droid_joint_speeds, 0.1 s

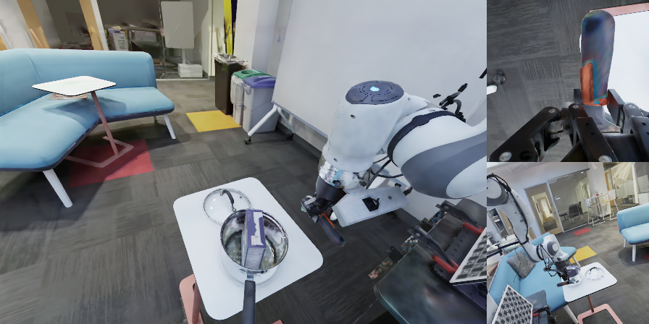R joints 37 26 -2 -138 -28 156 76, 377 246 146, 4 -23 -97, 26 94 -21, 29. Camera 222 643 537, 66 -49 -57, -53 -84 11

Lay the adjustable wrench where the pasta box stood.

[-0.14, 0.23, 0.01, 0.29, 0.01, -0.01, -0.23, 1.00]
